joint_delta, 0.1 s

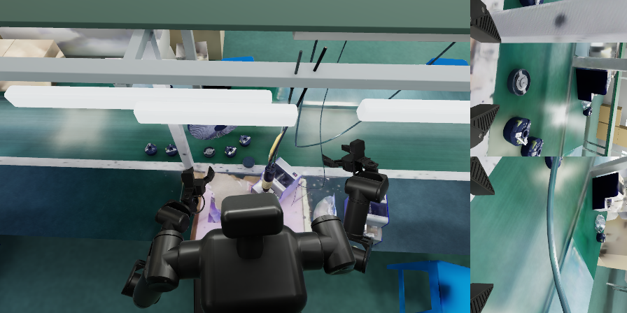R joints 2 -23 -35 -120 10 56 67, 488 -451 156, 77 29 -57, 37 -93 2, 108. L joints 12 29 -10 -128 39 35 25, 491 172 75, 88 -13 -46, -10 -99 9, 82. Camera -128 41 1204, 51 -3 -86, -8 -100 -1

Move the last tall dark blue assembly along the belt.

L437477460513504556517501
